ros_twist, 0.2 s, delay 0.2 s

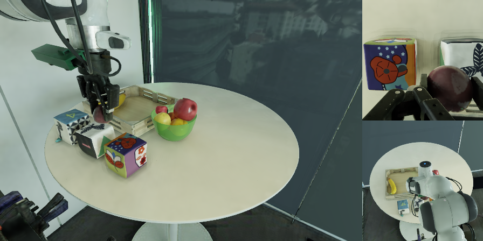R 430 23 137, -3 1 -100, 2 100 1, 56. Camera 156 -412 387, 73 48 -49, 56 -83 3

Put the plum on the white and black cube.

twist: {linear: {x: -0.007, y: 0.037, z: -0.037}, angular: {x: -0.01, y: -0.01, z: 0.01}}
gripper: {position: 0.016}
